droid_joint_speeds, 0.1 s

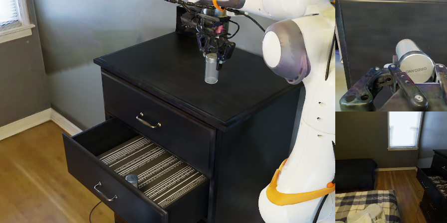R joints -17 0 -9 -101 0 102 62, 514 -247 110, 2 0 -100, 100 2 2, 44. Camera -290 695 678, 63 -58 -52, -68 -74 0

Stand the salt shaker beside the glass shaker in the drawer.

[0.00, 0.00, 0.00, 0.00, 0.00, 0.00, 0.00, 0.95]
